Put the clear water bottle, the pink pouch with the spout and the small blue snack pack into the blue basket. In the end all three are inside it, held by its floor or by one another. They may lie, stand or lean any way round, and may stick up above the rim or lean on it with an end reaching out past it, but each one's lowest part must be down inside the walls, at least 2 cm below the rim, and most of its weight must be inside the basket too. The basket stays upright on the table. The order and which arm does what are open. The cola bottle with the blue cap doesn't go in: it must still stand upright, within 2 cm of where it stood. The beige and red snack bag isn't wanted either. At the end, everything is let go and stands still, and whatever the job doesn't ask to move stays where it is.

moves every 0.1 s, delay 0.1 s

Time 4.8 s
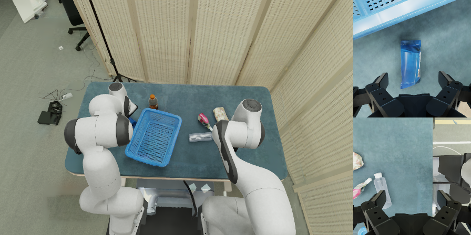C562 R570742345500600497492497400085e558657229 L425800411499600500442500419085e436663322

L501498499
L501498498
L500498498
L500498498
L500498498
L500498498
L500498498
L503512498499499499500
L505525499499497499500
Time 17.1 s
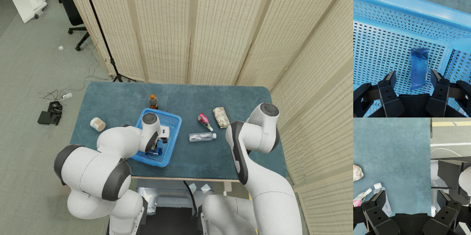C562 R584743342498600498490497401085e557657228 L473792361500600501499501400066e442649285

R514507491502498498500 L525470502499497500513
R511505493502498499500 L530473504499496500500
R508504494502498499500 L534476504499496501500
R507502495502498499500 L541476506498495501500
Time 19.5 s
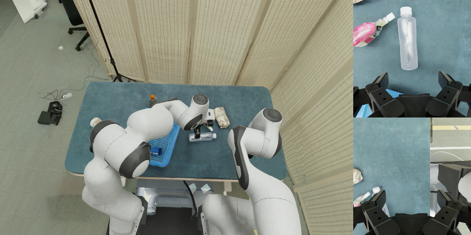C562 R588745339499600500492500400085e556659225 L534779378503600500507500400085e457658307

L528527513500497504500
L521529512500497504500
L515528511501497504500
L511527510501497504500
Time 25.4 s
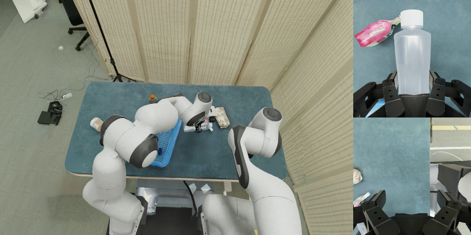C562 R588745339499600499492499400085e556659226 L535785387498600502513502401049e462663314

L494485487498502498490
L493484490
L493485494
L495489497
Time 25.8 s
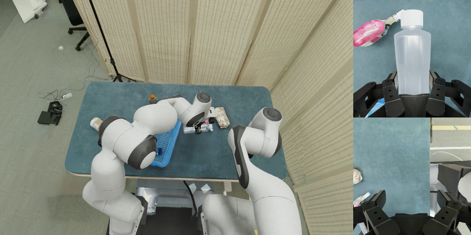C562 R588745339499600499492499400085e556659226 L534784384499600500512500401049e461661313

L498494499
hold
L503504501
L503505501
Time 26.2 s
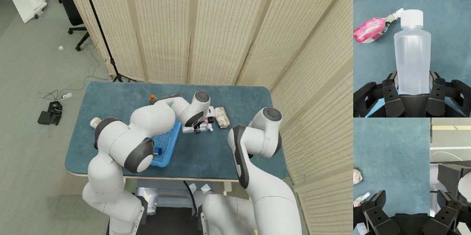C562 R588745339499600499492499400085e556659226 L532781383499600501511501401049e459659310

L503504502
L504504503
L504503503
L504503503
L504503503
L504503503
L504502503
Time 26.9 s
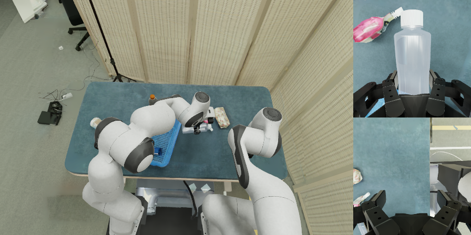C562 R588745339499600499492499400085e556659226 L532781382499600500511500401049e459660310

L503501503
L503500503
L502500502
L501499501
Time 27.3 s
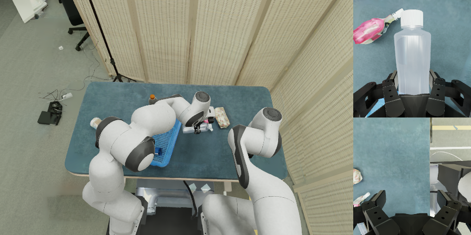C562 R588745339499600499492499400085e556659226 L533782383499600500511500401049e459660311

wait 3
L492487500500502500490
L484474501500504500490
L470469503500506500490
L455467503500507501490
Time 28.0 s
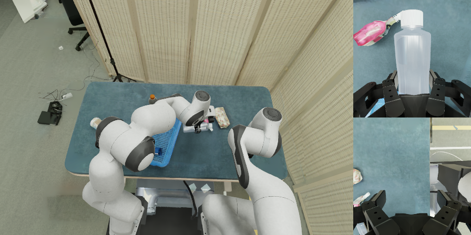C562 R588745339499600499492499400085e556659226 L533780384500600500510500400049e459660311

L444469502500507502490
L451477497500505502490
L450484494500504502490
L449488492499505502490
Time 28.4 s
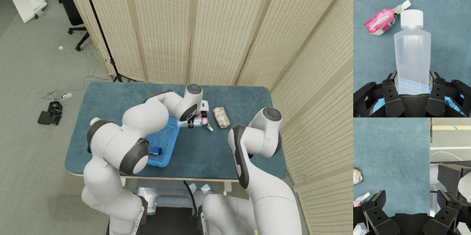C562 R588745339499600499492499400085e556659226 L523773389501600501504501400049e454657307

L445490493499506501490
L454491493499505501490
L451491494500505501490
L450491494500505501490
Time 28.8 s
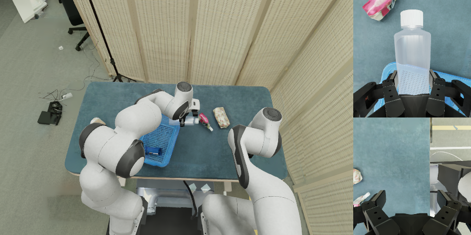C562 R588745339499600499492499400085e556659226 L511772390500600500499500400049e451655304

L446492494500506501490
L456492493500504501490
L454493494501505500490
L453494494501505500490
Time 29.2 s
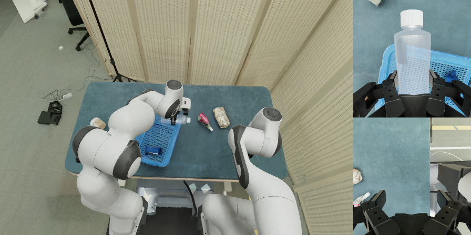C562 R588745339499600499492499400085e556659226 L499772392499600499494499400049e448653301

L448495495501506500490
L458495495501504500490
L461505495501505500490
L464516494501505500490
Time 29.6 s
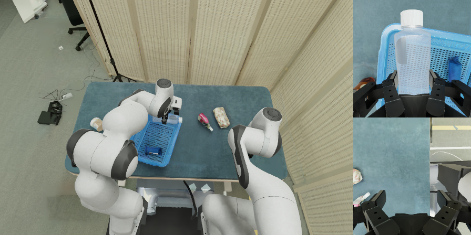C562 R588745339499600499492499400085e556659226 L487772394499600499489499401049e446653300

L463525494501506500490
L467535494501507500490
L472543496501507500490
L478548498500507500490
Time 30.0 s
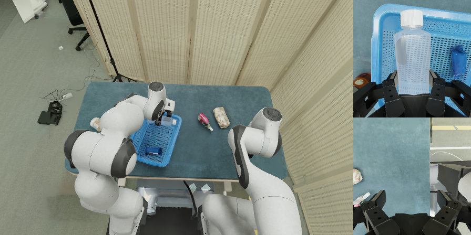C562 R588745339499600499492499400085e556659226 L479779394500600500484500401049e444653301

L485538498500506500490
L487540499500506501490
L488540500500506501490
L488541500500507502490
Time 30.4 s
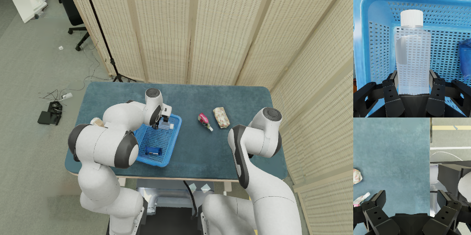C562 R588745339499600499492499400085e556659226 L476791394501600500480500402049e445656308

L488533499500506502490
L489530499500505502490
L490525500501504502490
L491521501501503502490
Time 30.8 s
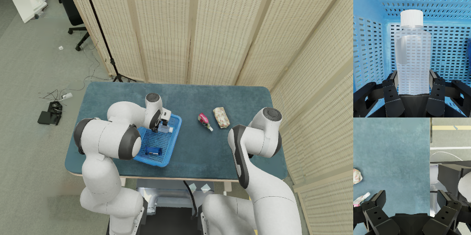C562 R588745339499600499492499400085e556659226 L475801394501600499476499403049e446659315

L491519501
L492516500
L493512501
L493510501
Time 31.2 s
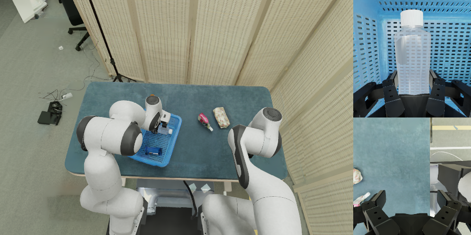C562 R588745339499600499492499400085e556659226 L474807394501600499475499403049e446661319

L494510501
L494510502
L494511501
L494510501
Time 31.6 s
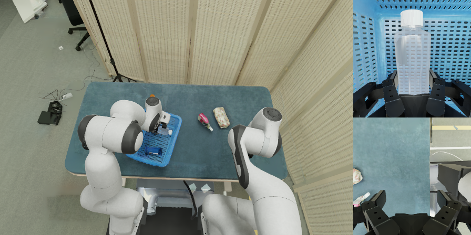C562 R588745339499600499492499400085e556659226 L474809394501600499475499403049e446662320

L495508501501501501518
L495505502501501501518
L495504501501501502518
L495503501501501502513
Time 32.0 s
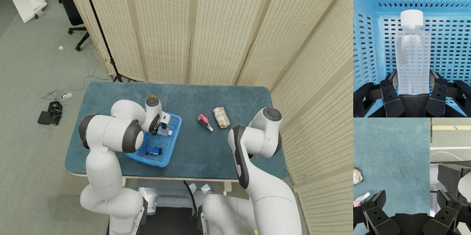C562 R588745339499600499492499400085e556659226 L474810394501600500475500403060e447663321

L494504499
L495505498
L497505497
L499504497
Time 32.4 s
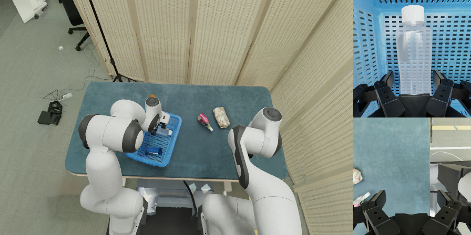C562 R588745339499600499492499400085e556659226 L472810395500600501473500404067e446663322

L500503497
L501502497
L501500498
hold
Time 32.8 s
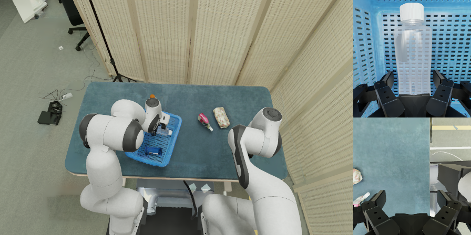C562 R588745339499600499492499400085e556659226 L472812394499600500474500403067e447664322

hold
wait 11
L500483499
L501468500
L505446500
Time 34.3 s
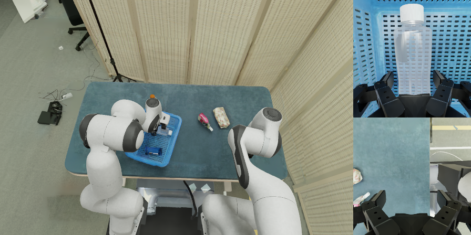C562 R588745339499600499492499400085e556659226 L472811395499600501474501403067e447663321

L509430498
L520422499498505499518
L529422501498510499518
L539439503498513498517
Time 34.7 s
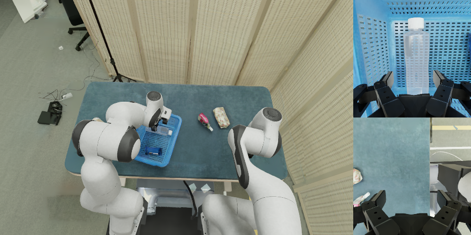C562 R588745339499600499492499400085e556659226 L475793396498600502472502404074e445657311

L545459506497514498505
L547475507496514497500
L549490509495514497500
L551498511495514497500
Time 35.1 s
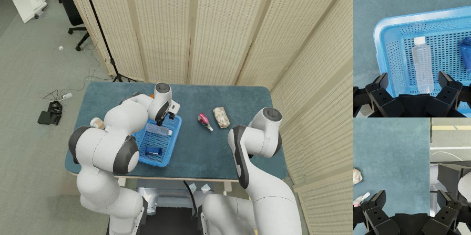C562 R588745339499600499492499400085e556659226 L486778397497600504461503408085e446654304

L553504514495514498500
L540508512495511498500
L540509514495511498500
L540509515495512499500
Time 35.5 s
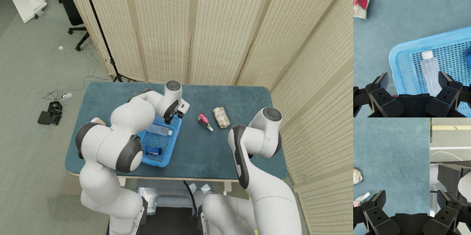C562 R588745339499600499492499400085e556659226 L500777398499600504452503413085e449656307

L545507517495513500500
L537506514496511500500
L540506515496512500500
L541507515496513500500
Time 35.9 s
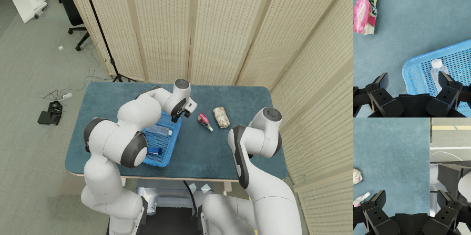C562 R588745339499600499492499400085e556659226 L511777401500600503444502417085e453659312

L546507517496514500500
L536507514497511500500
L539508515497511500500
L541510515496512500500
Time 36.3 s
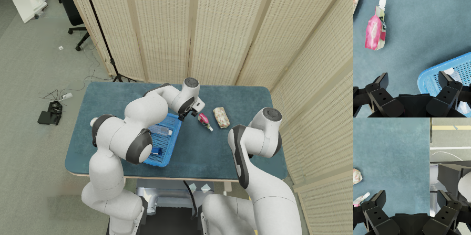C562 R588745339499600499492499400085e556659226 L522778403500600503437502423085e457662317

L546510517496514500500
L537509515496511500500
L539512515496512500500
L539514515496512500500
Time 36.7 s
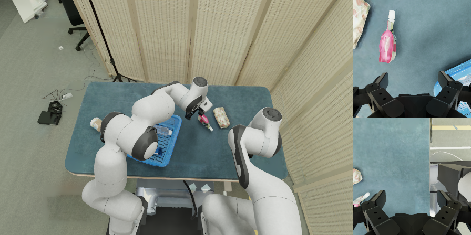C562 R588745339499600499492499400085e556659226 L533779405500600503430502429085e461667322

L540515516497513500500
L534513514497511500500
L529516512497509500500
L523516511496507500500
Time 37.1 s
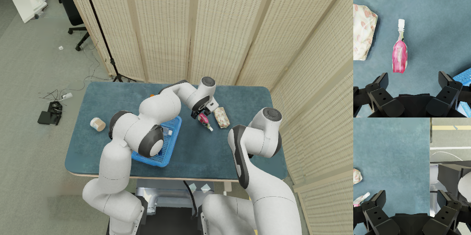C562 R588745339499600499492499400085e556659226 L542781408500600503424502435085e466673326

L520516510496506500500
L517515509497506500500
L516513508497505500500
L512510506497505500500
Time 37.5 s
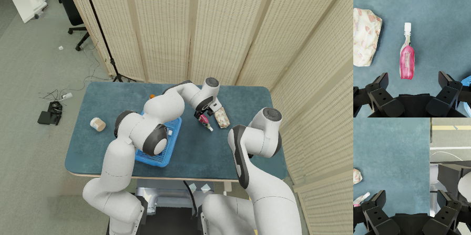C562 R588745339499600499492499400085e556659226 L547785409500600503422501437085e469677329

L509510506497504500500
L507510505497504500500
L506512505497504500500
L506513505497504500500
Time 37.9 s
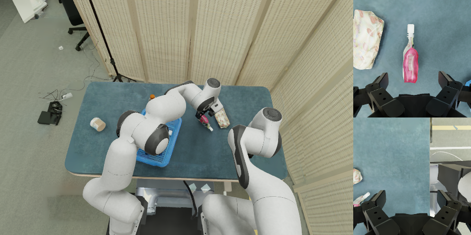C562 R588745339499600499492499400085e556659226 L549787409500600503422501438085e470679330

L506512505497504500500
L505509505497503500500
L505507505498503500500
L504505505498503500500
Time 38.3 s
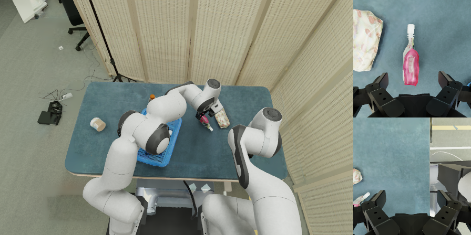C562 R588745339499600499492499400085e556659226 L550789409499600502422501438085e471681331

L504504505498503500500
L504504504498503500500
L504504504498503500500
L503503503
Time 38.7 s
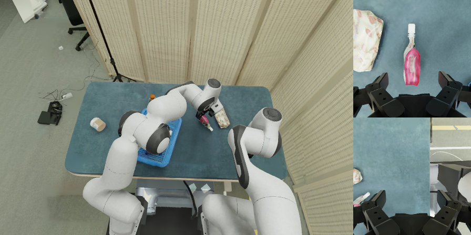C562 R588745339499600499492499400085e556659226 L550789410499600501421500439085e471682332

L503502501
hold
L501499498
L500498498
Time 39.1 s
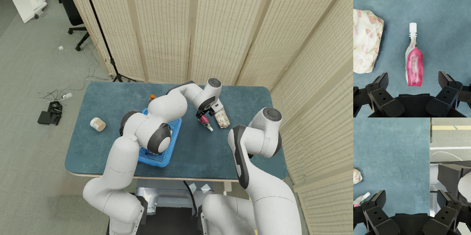C562 R588745339499600499492499400085e556659226 L551791411499600500420500440085e472684333

L499498498
L498498499
L498498499
L498498499
L498498499
L498498499
L498510496500498500500
L498522493500497500500
L499533493500496499500
L501542496500496499500
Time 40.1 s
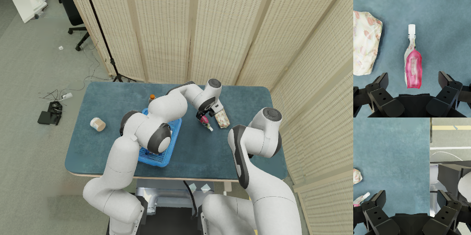C562 R588745339499600499492499400085e556659226 L551792410499600499420499441085e472684333

L502541500501496499500
L503537503501496499500
L504531505502496499500
L505525506503496499500
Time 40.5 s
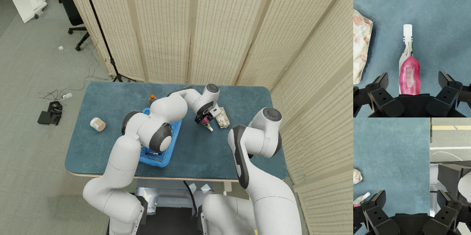C562 R588745339499600499492499400085e556659226 L550802408499600497420498440085e473687335

L506518506503496499460
L506513506503497500460
L506509506503497500460
L506507507504497500460
